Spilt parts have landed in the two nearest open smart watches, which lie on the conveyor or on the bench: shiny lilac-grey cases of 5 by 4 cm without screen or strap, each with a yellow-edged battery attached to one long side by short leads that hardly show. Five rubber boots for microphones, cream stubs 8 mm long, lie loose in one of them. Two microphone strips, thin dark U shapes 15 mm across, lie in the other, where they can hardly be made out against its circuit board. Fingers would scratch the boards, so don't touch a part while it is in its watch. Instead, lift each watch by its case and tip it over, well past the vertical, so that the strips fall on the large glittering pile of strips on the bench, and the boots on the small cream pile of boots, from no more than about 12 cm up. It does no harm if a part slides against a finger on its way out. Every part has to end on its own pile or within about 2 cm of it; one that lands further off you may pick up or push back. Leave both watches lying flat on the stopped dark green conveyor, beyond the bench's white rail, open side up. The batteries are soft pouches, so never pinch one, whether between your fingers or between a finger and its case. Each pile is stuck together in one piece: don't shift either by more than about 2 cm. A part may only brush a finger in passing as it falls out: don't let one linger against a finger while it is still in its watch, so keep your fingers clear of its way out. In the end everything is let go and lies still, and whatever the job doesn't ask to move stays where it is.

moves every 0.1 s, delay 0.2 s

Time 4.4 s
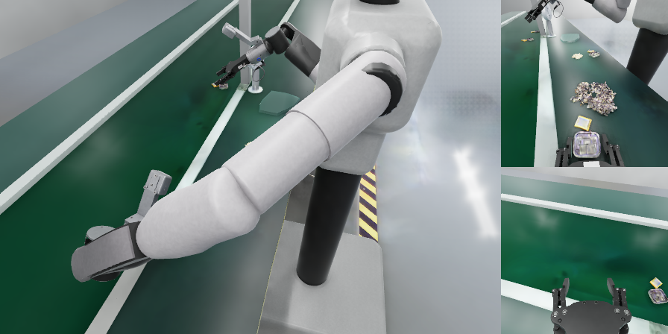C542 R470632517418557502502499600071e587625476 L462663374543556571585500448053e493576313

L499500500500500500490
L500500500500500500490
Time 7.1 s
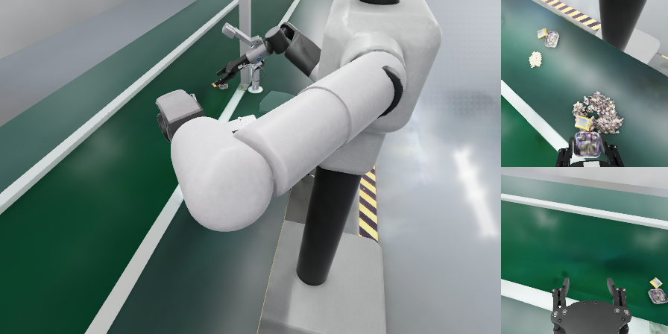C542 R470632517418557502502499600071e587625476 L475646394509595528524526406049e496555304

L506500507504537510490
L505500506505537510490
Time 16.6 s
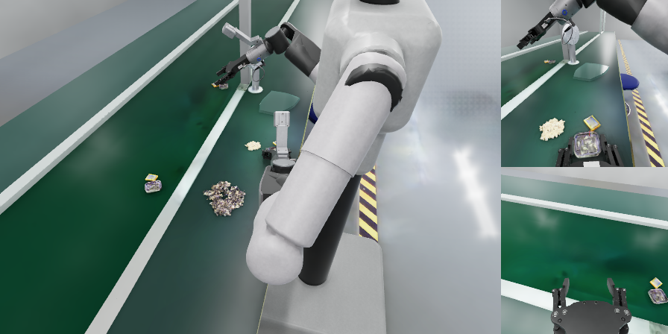C542 R470632517418557502502499600071e587625476 L523663448498542591600500502050e513604315

L500492500
L499481500
L498473499
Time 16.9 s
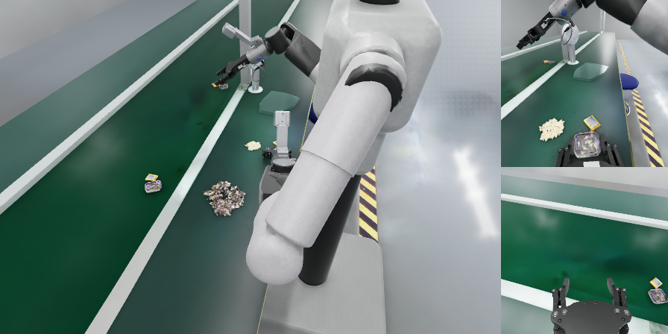C542 R470632517418557502502499600071e587625476 L523662448499542591600500501050e513604315

L497479500
L497491500
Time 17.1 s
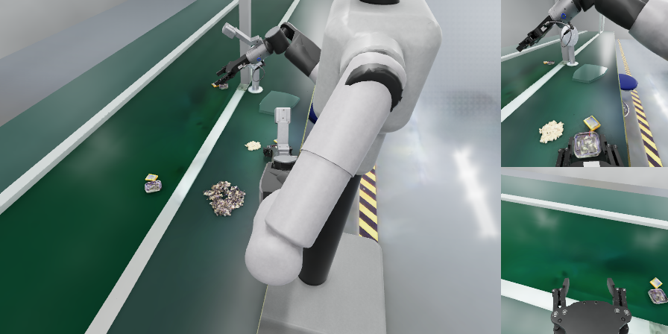C542 R470632517418557502502499600071e587625476 L524657448499543590600500501050e512603314

L497499500
L498499500
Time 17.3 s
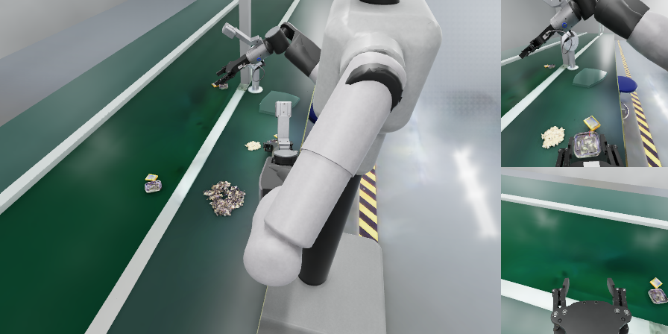C542 R470632517418557502502499600071e587625476 L524655448499542591600500501050e512602313

hold
hold
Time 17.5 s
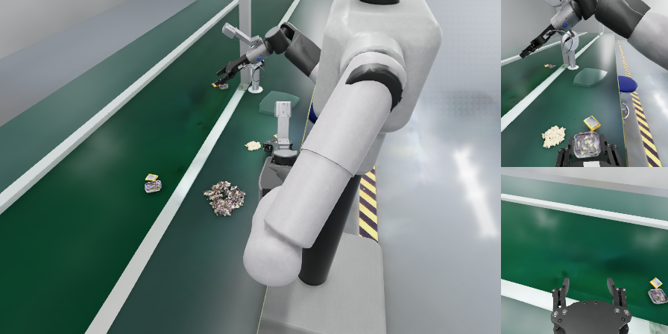C542 R470632517418557502502499600071e587625476 L523655448498542591600500502050e512602313

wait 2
L491489501
L482479502
L464473505497504506490
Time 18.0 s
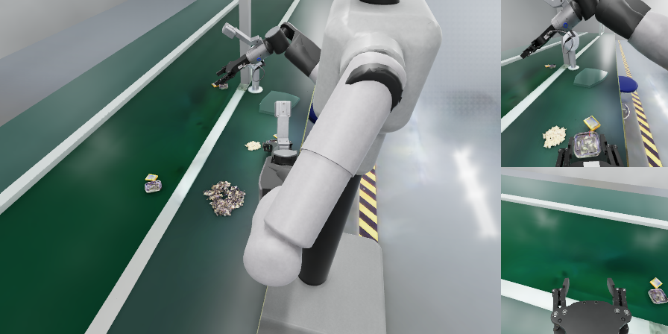C542 R470632517418557502502499600071e587625476 L522654448499543590600499502050e511601313

L452474505493507510490
L449481508485514516490
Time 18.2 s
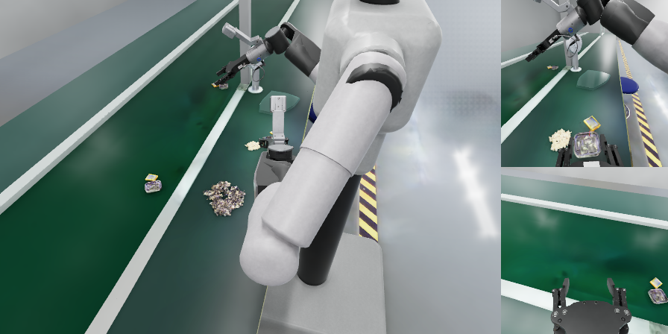C542 R470632517418557502502499600071e587625476 L517650449500545589600501499050e508598312

L455490509478520520490
L464492512479527520490e455474540
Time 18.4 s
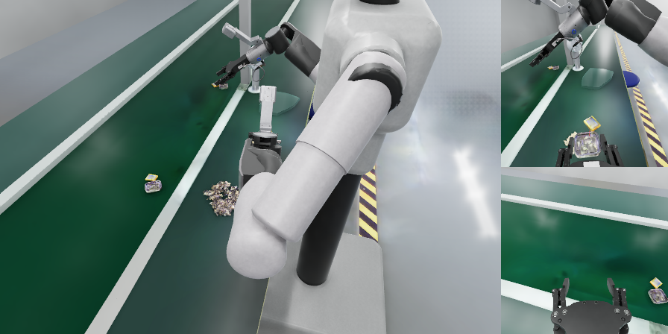C542 R470632517418557502502499600071e587625476 L510647449502551586599507493050e504595314

L471493512482531518490e458469544
L479496510488530521490
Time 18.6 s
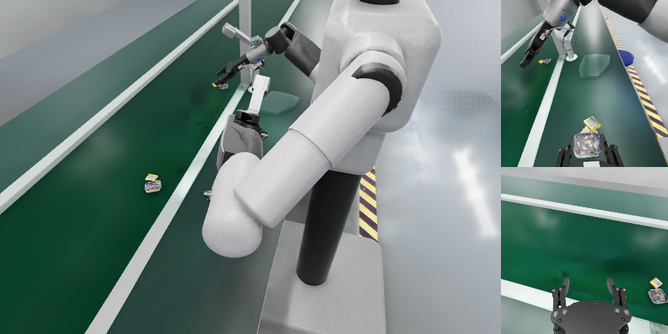C542 R470632517418557502502499600071e587625476 L501646451511568572593520468050e493588322

L487498509492530526490
L498501506497532525490
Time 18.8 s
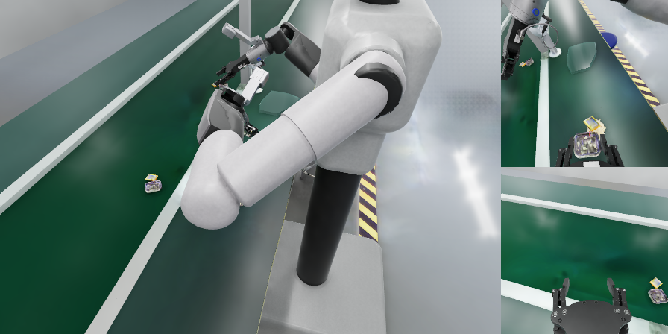C542 R470632517418557502502499600071e587625476 L498645452515575565584525452050e488584328

L500500506502533524490
L502502503504534522490
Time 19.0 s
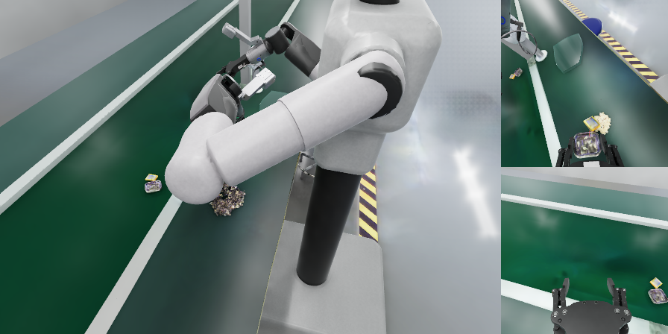C542 R470632517418557502502499600071e587625476 L496645454514580559565537434050e483578334

L507502503506534520490
L508502502508534520490e497495506
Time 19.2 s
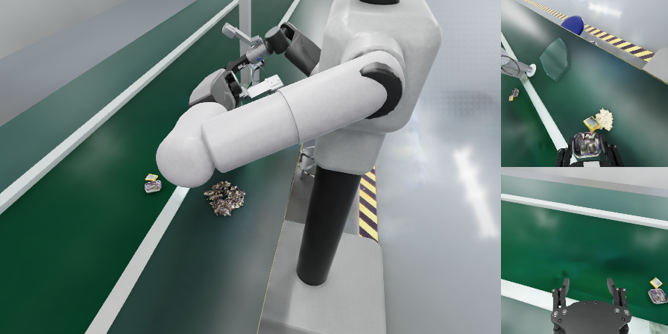C542 R470632517418557502502499600071e587625476 L496644455515580557533550420050e480572338

L509503502509534520490e499498505
L510503502511532519490
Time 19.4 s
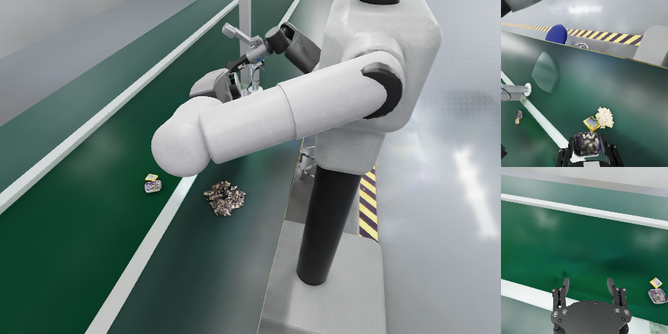C542 R470632517418557502502499600071e587625476 L498644456518579558504558419050e479570339

L511502502513531518490
L511503499513529518490
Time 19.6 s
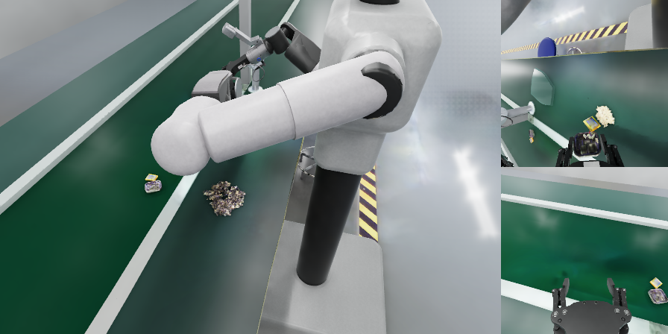C542 R470632517418557502502499600071e587625476 L499644457520578560484563424050e479570339

L510503498513526519490
L509503498512521521490
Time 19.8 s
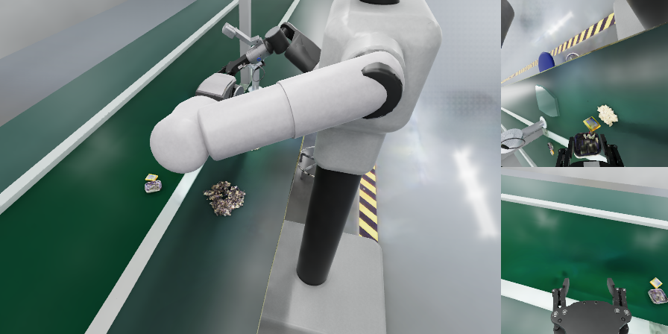C542 R470632517418557502502499600071e587625476 L502644457524573564453566441050e479569339

L509502497510517522490e502504493
L509501497509512520490e503505492
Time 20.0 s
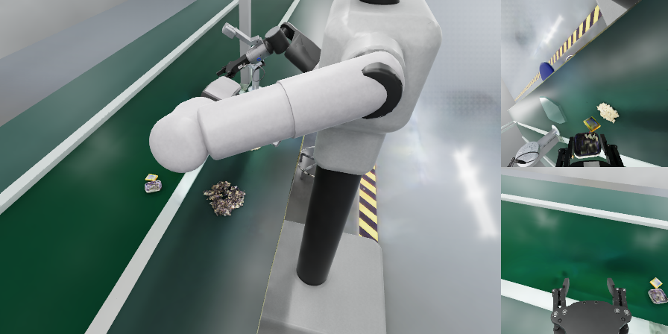C542 R470632517418557502502499600071e587625476 L503644457523571567435562456050e479569339

L509501498509509518490
L508501497509505516490
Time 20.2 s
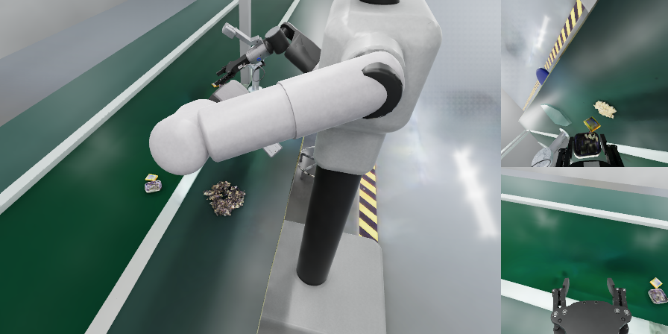C542 R470632517418557502502499600071e587625476 L504644457518569570422553467050e479569337

L507501496510501514490
L506502495511499512490
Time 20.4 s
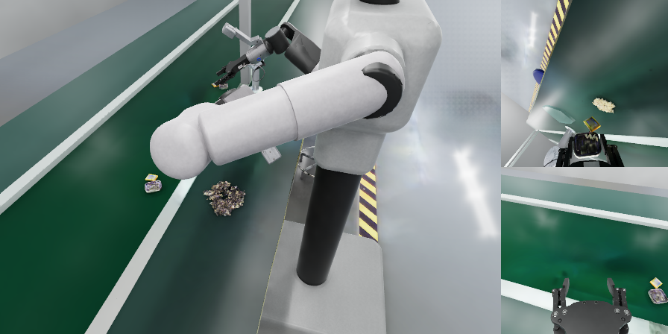C542 R470632517418557502502499600071e587625476 L505644457513567573416546473050e480570336

L506503495511498510490
L505501495512497509490
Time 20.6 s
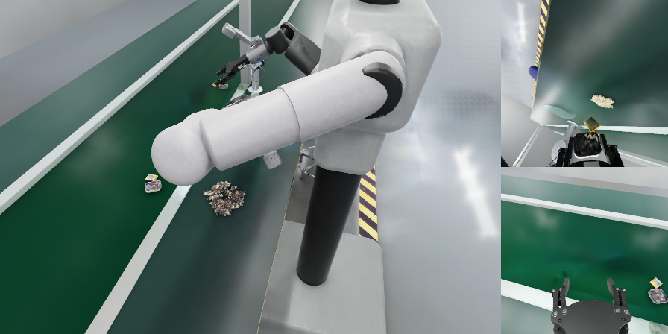C542 R470632517418557502502499600071e587625476 L506643457505560580410538477050e481572333

L505499495512498508490
L505498494512498506490
